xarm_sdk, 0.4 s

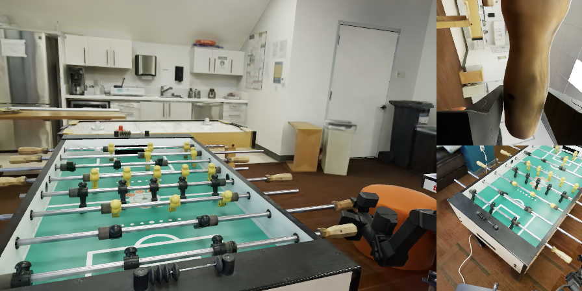R 462 -503 75, 67 -71 23, -20 12 97, 33. Camera 237 582 489, 59 -77 -22, -78 -62 6
arm.set_servo_cartesian([461.9, -502.9, 74.9, 76.8, -3.6, 44.0])
arm.set_gripper_position(328)

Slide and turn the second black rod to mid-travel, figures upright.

arm.set_servo_cartesian([461.6, -503.3, 74.8, 76.9, -3.6, 43.9])
arm.set_gripper_position(259)
